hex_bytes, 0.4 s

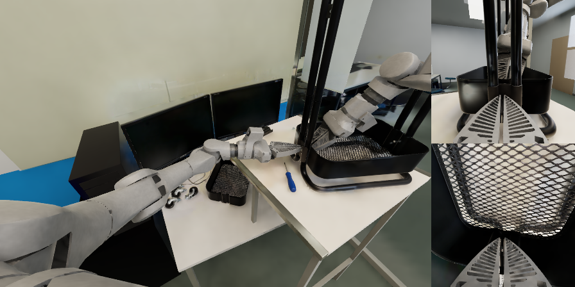R 327 444 545, -48 86 18, 2 21 -98, 5. L 282 443 550, 100 7 2, 2 0 -100, 3. Base. Head 13 36. Camera 547, -5 58 82, 100 9 0

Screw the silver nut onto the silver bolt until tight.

8047E78048057F480EFAF8007FB7FF800800800F93800800800800800
